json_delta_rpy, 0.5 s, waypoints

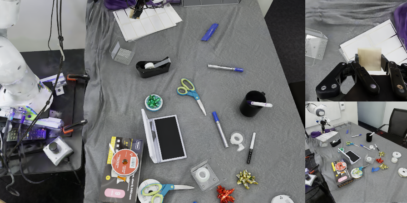R 437 411 119, -36 11 -93, 20 98 3, 51. Camera 448 -536 1046, 3 45 -89, 100 -7 0

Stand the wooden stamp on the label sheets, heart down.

{"arm": {"position": {"x": -2.1, "y": 18.7, "z": -70.6}, "rotation": {"roll": -2.0, "pitch": 0.2, "yaw": -4.0}, "grip": 0.13}}
